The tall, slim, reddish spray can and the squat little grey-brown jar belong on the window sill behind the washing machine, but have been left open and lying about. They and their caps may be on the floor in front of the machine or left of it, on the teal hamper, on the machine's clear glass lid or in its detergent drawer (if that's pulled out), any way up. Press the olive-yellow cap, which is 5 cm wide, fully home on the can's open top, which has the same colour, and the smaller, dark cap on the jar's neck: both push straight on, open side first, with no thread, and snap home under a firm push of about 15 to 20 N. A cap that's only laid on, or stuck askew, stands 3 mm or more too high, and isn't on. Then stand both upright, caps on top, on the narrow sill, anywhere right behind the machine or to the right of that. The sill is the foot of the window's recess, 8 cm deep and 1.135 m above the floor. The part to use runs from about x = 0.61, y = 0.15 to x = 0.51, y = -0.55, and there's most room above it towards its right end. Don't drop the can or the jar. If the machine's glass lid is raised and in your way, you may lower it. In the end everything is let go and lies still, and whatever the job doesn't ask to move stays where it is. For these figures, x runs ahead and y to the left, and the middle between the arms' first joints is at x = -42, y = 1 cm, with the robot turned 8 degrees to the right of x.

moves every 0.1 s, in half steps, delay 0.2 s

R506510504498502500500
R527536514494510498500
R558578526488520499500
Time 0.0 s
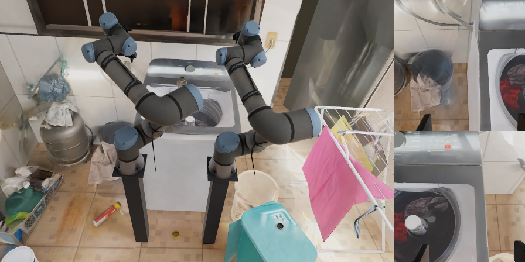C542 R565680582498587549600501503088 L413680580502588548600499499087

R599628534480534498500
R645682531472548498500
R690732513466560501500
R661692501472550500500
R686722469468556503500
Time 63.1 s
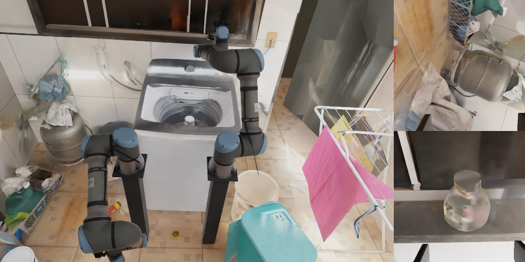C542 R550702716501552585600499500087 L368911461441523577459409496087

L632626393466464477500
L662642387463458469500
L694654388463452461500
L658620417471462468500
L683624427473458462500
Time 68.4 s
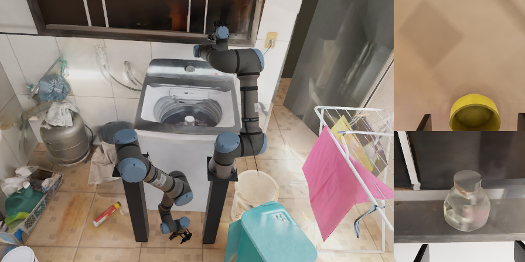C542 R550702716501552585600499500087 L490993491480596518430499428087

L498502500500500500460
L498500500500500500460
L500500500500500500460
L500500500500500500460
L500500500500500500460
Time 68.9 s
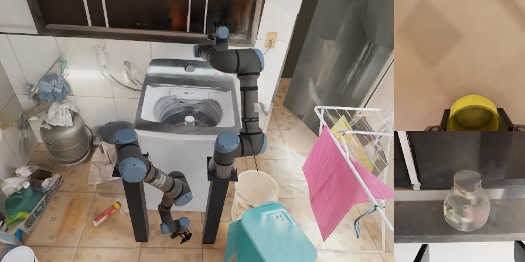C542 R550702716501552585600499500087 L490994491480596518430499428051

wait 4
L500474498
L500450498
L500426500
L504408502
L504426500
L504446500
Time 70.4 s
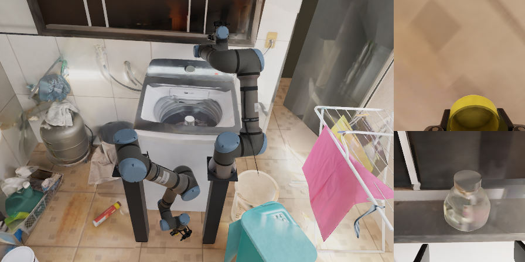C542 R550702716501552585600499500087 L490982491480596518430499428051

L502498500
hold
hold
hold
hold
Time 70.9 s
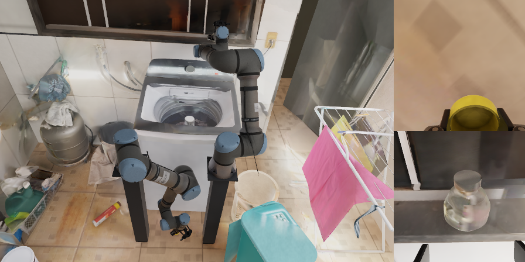C542 R550702716501552585600499500087 L490981491481596518430499428051

L498502496498504500490
L494500480496514504490
L484498455491528513490
L472492426486544521490
L456484397480562532490
L436476375475580540490
L410464357472596550490
L382452347469610559490
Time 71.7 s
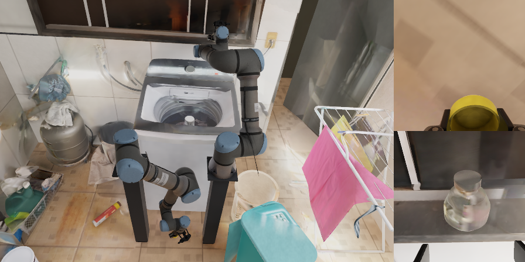C542 R550702716501552585600499500087 L488981483476596516420490441051

L353436345467620567490
L324418355468628575490
L299400371468632581490
L338416410477602564490
L326402433479604568490
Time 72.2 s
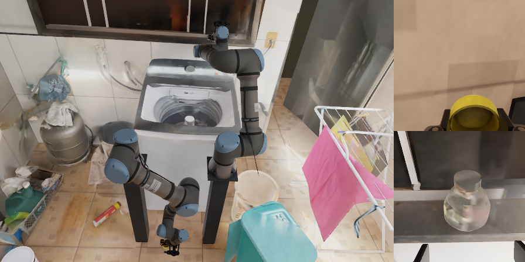C542 R550702716501552585600499500087 L470973460457588520410457497051

L314388454484606574490
L293364474486614581490
L281344499489618589490
L330372509494592571490
L336362529498588572490
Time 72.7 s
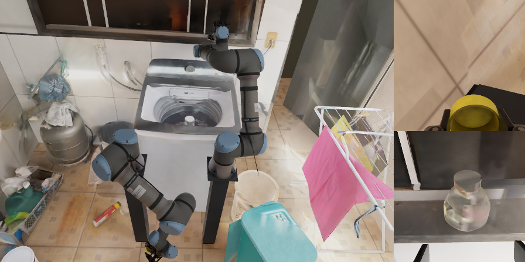C542 R550702716501552585600499500087 L442958448444572541446431548051

L345354548504584572490
L347340564508586576490
L354332578512586577490
L370332584514580573490
L390342585515570565490
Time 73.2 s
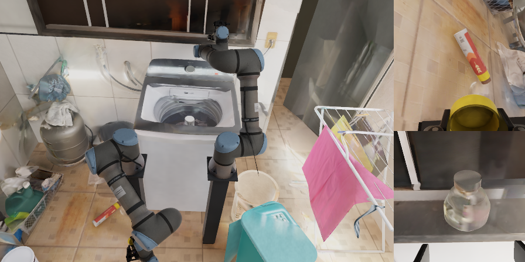C542 R550702716501552585600499500087 L416937452446550568504421561051

L412360577516558555490
L433386565516546545490
L454416550512532531490
L472444532510520519490
L485468519505512512490
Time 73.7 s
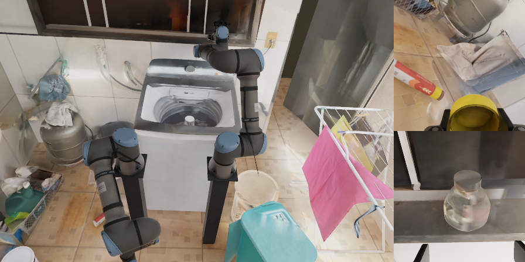C542 R550702716501552585600499500087 L399915464461529587549426546051

L493482511502506506490
L496490504
L498494502
hold
hold
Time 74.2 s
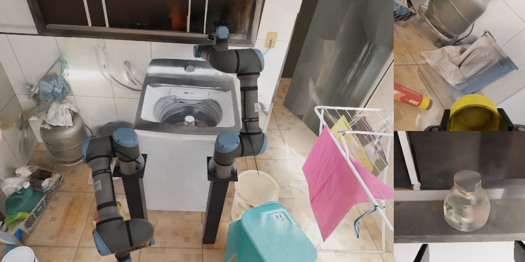C542 R550702716501552585600499500087 L397910467465524591557428541051

L496492504502504504490
L489472511505510510490
L476440524508522521490
L463400541513534533490
L452360558520546545490
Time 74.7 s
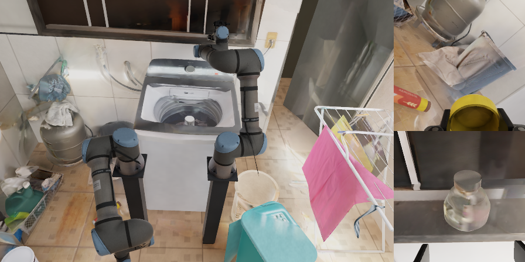C542 R550702716501552585600499500087 L396908468467522592559429539051

L444322577528556554490
L441292595537564559490
L444268609545566561490
L459316588536552545490
L465308595541550543490
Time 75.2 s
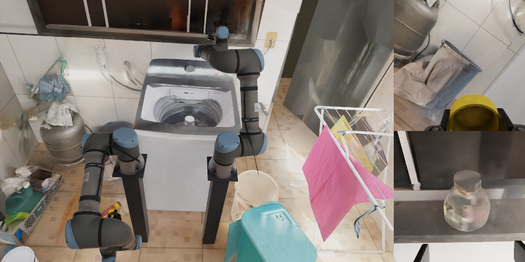C542 R550702716501552585600499500087 L389886477487506599581443514051

L474302600543548541490
L478290608549550538490
L485288610551548534490
L492302603548542528490
L497332589542534521490
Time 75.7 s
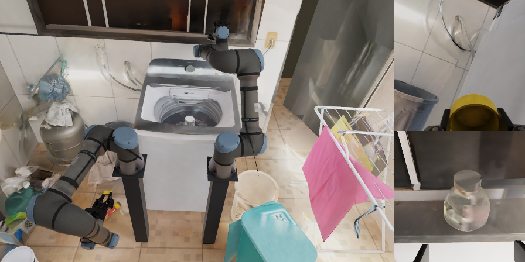C542 R550702716501552585600499500087 L383855492516484597591465479051

L501374566531524514490
L501418544521516508490
L502454524510510505490
L501478512506504504490
L500490506
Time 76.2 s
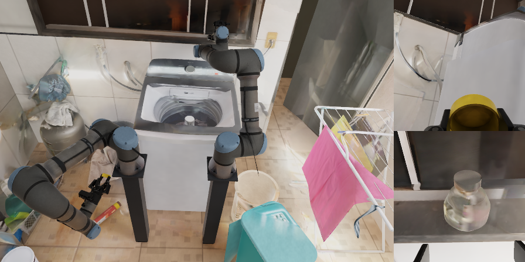C542 R550702716501552585600499500087 L382832505535468588589481458051

L500496502
hold
hold
L498496502
L492480507502504502490
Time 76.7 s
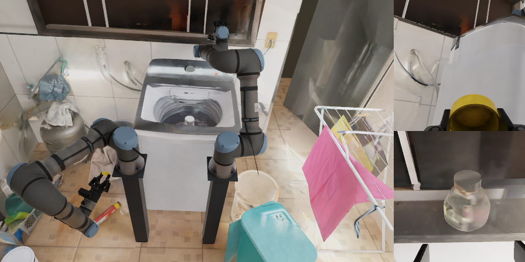C542 R550702716501552585600499500087 L382830506536466587589483457051

L483456515506508506490
L474424528513512511490
L465392545519516515490
L459360565525520518490
L457332588529522518490
L461308613534524519490
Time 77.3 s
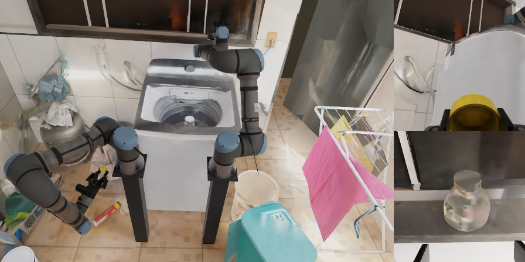C542 R550702716501552585600499500087 L380824508540465584587487453051

L471288641536526519490
L483332616527520514490
L499324635527522512490
L520314651529522512490
L544294675531524512490
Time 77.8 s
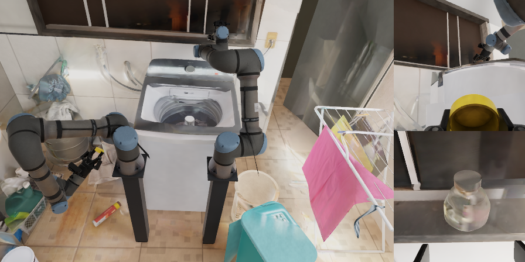C542 R550702716501552585600499500087 L374794525555456571581506442051

L543334643525518508490
L568328653523520508490
L592324655523520508490
L580362622517516507490
L602354626517518507490
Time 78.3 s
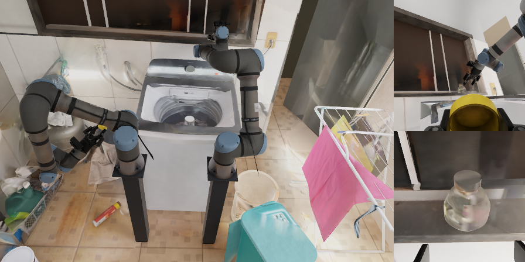C542 R550702716501552585600499500087 L379767548564450558574519435051

L622354623517518507490
L640350623517518507490
L651354612516518505490
L648370595514516505490
L630394572510514505490
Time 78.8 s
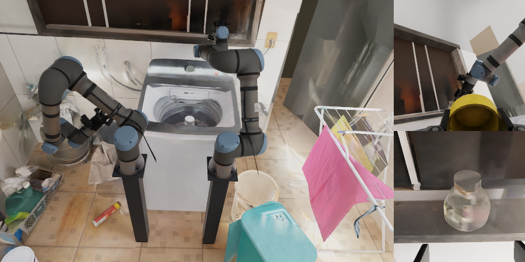C542 R550702716501552585600499500087 L395744568571447547566528430051

L600424550508510503490
L567452531504508502490
L539472517
L519486509
L508494503
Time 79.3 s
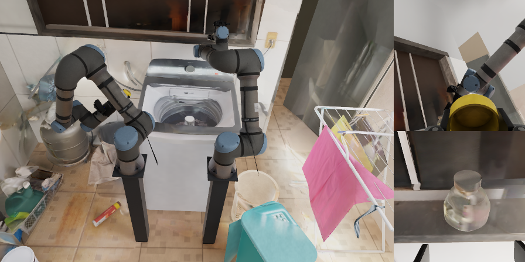C542 R550702716501552585600499500087 L413729578575446539561533428051

L504498502
hold
R473504492498494502500
R397518470491480507500
R288536428481460512500
R300530431481462512500
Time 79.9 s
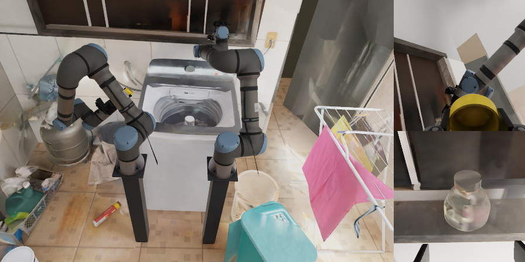C542 R549702716500553585600499500087 L415728579575446538560533427051

R205544377471444518500
R267534398477456514500
R179548327463438519500
R250536355471452516500
R312528384477462512500
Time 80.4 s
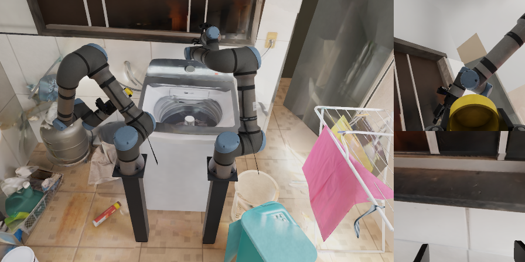C542 R516708704478561576597507522087 L415728579575446538560533427051

R248538309467448517500
R305528343473458512500
R343522370479466510500
R280530281465448513500
R327524319471458510500
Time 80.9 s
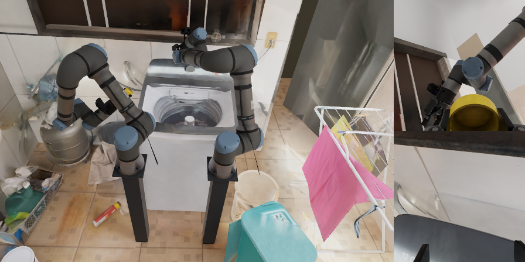C542 R480714681456569558588519543087 L415728579575446538560533427051

R362518350477466508500
R317524260463450513500
R358518305471462510500
R312522200453444512500
R358516256463456509500
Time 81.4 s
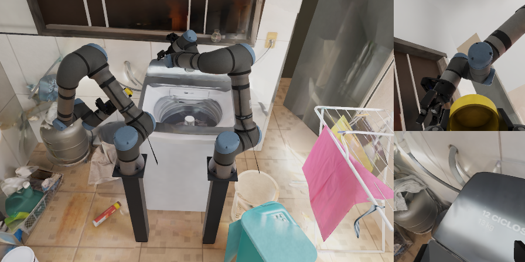C542 R454718654442573536576531557087 L415728579575446538560533427051

R397510313470466506500
R393508260462458507500
R391506214456452505500
R410504252462458505500
R424502249462458503500
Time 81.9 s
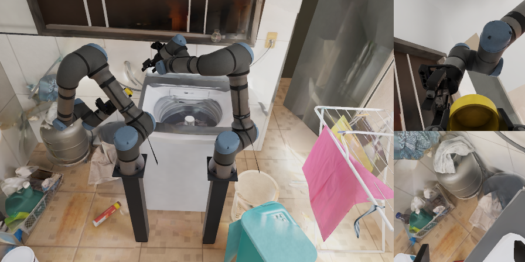C542 R433721619434575508560546565087 L415728579575446538560533427051

R448498301470468502500
R467498358478478502500
R481498411486486501500
R490498451492492501500
R496498476
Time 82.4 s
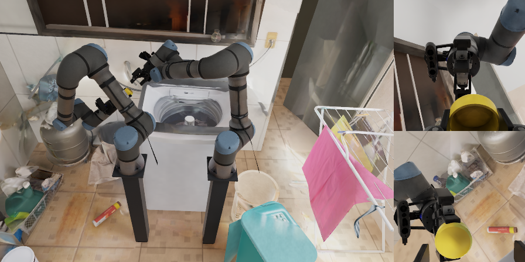C542 R422721585434572481546559566087 L415728579575446538560533427051

R499498488
R500498494
R500498496
hold
hold
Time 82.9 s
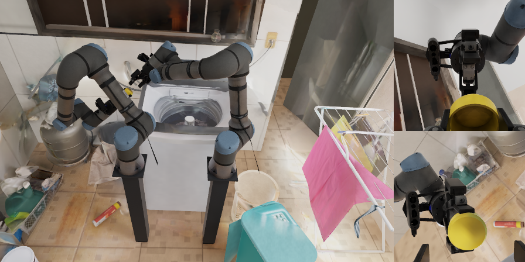C542 R421721581434572478544561566087 L415728579575446538560533427051

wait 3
R482518495
R449554484500504504500
R432572477500504506500
R440566479500504506500
R457548485
R475530490
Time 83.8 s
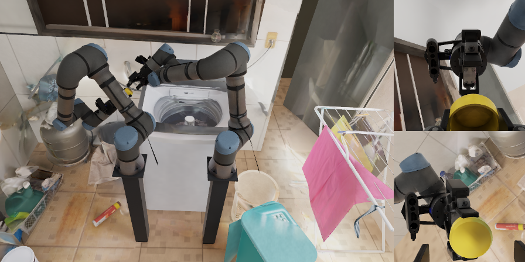C542 R417725579433571478544562566087 L415728579575446538560533427051

R488516495
R494510498
R498506500
R498504500
hold
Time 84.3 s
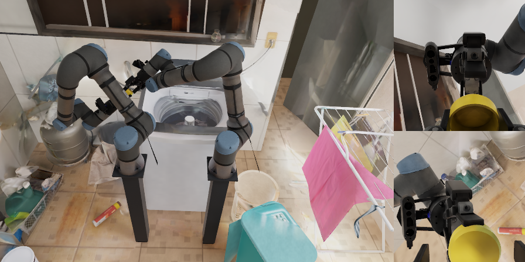C542 R412730577431570479543562565087 L415728579575446538560533427051

hold
R500500500500500500460
R502500500500500500460
R502498500500500500460
hold
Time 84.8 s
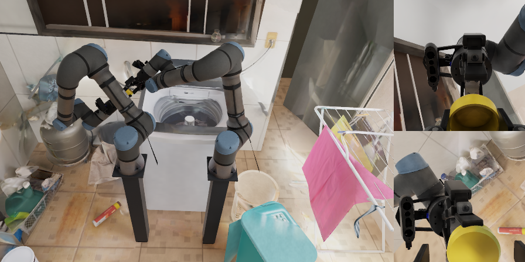C542 R412730577431570479543562565087 L415728579575446538560533427051

R500498500500500500460
R500498500500500500460
R500498498500500500460
R500498500500500500460
R500498500500500500460
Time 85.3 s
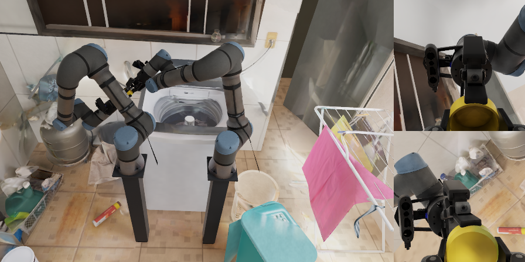C542 R412730578432570479544562565052 L415728579575446538560533427051

R500498500
R500498498
R500498498
R500498498
R500498500
R500498500
R500498500
R500498500
R500498500
R500498500
R500498500
R500498500
R500498500 L498500500500498502537
R500498500 L498500500500498502537
R500498500 L498500500500498502537
R498498500 L498500500500500502537
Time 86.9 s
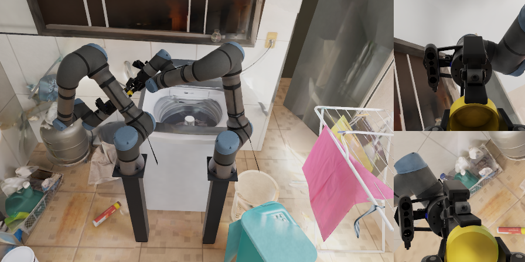C542 R412730578432570479544562565052 L415728579575446538560533427051

R498498500 L500500498500500500530
L500500500500500500515
hold
hold
hold
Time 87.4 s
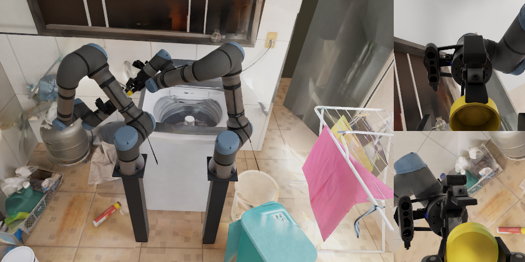C542 R412730578432570479544562565052 L414728579575447538560533428088

L479514490
L439542469
L418558458
L427552464
L448540472
L471524484
L485512491
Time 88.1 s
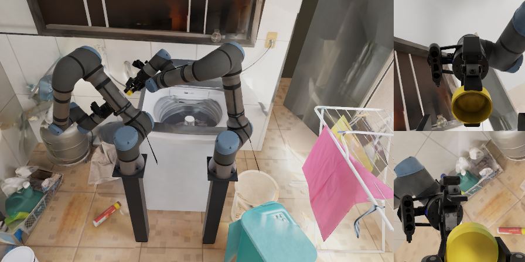C542 R412730578432570479544562565052 L407733575575447538560533428088

L494506496
L496504498
hold
hold
hold
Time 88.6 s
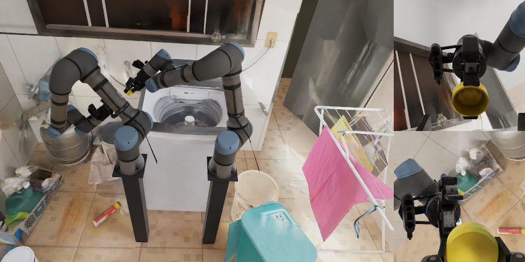C542 R412730578432570479544562565052 L404735574575447538560533428088

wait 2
L500506500
L498524496500502504500
L491552493499506508500
L485588485497510512500
L478628478493514519500
L470666470490516525500
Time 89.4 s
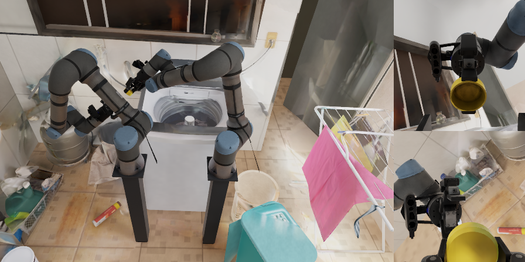C542 R412730578432570479544562565052 L404738573576448538559534427088

L465704465486518531500
L459740459483520535500
L452770456479520540500
L463716465482516531500
L459732461479514534500
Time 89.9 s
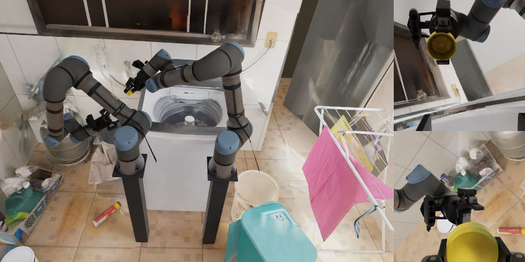C542 R412730578432570479544562565052 L399764569586460533548537420088

L457750459475514538500
L465700467480510530500
L459728463475510534500
L455748459471508538500
L463700467476506530500
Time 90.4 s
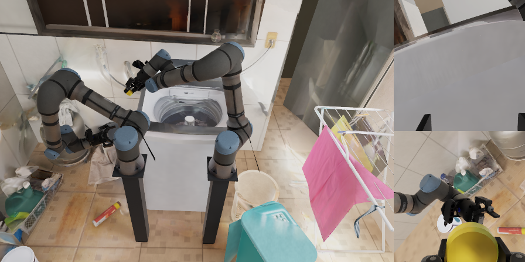C542 R412730578432570479544562565052 L393799563594480529535535413088

L457722461473504534500
L455732459469502537500
L450748456465500539500
L450750456463498541500
L453736458465498539500
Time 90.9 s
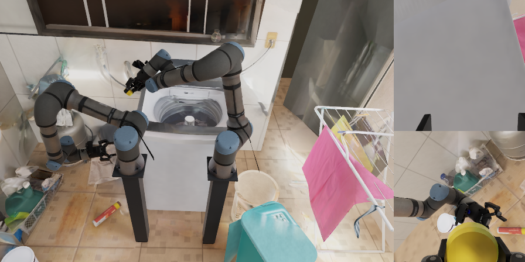C542 R412730578432570479544562565052 L387833558596501527526528408088

L457706461469496535500
L465668467474496528500
L474622476481496520500
L483578483487496513500
L491544491492498507500
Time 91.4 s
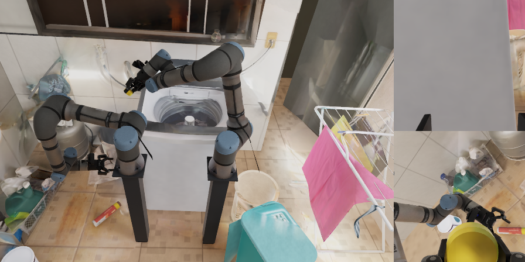C542 R412730578432570479544562565052 L380866552593524526523516404088

L496522494
L498510498
L498504498
hold
L498508498498500502500
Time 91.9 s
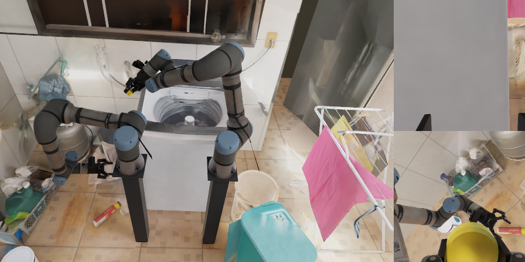C542 R412730578432570479544562565052 L379873550592529526523513404088

L496526496496500504500
L490556495491498511500
L481592489485496517500
L473628486480494524500
L466662481474490530500
L458692477469486537500
